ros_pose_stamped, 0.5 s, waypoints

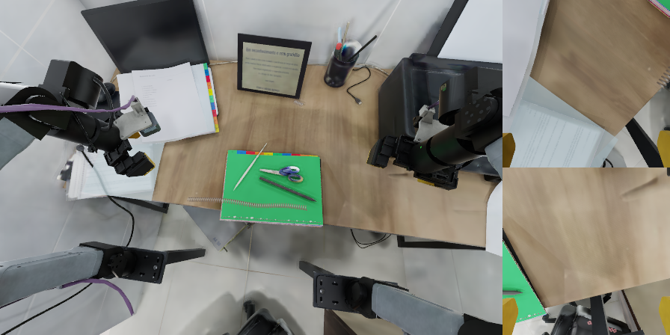R 288 -353 173, 10 -4 -99, -29 -96 1, 92. L 281 259 174, 18 -21 -96, -77 -64 0, 92. Camera 96 -63 628, 34 9 -94, 12 -99 -5
right_pose: {position: {x: 0.2883, y: -0.3526, z: 0.1728}, orientation: {x: 0.988, y: -0.145, z: 0.054, w: 0.014}}
right_gripper: {position: 0.0922}
left_pose: {position: {x: 0.2815, y: 0.2589, z: 0.1737}, orientation: {x: 0.895, y: -0.422, z: 0.130, w: 0.059}}
left_gripper: {position: 0.0919}

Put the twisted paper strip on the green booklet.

right_pose: {position: {x: 0.2884, y: -0.3525, z: 0.1707}, orientation: {x: 0.988, y: -0.144, z: 0.049, w: 0.014}}
right_gripper: {position: 0.0930}
left_pose: {position: {x: 0.2817, y: 0.2588, z: 0.1738}, orientation: {x: 0.895, y: -0.422, z: 0.130, w: 0.059}}
left_gripper: {position: 0.0926}
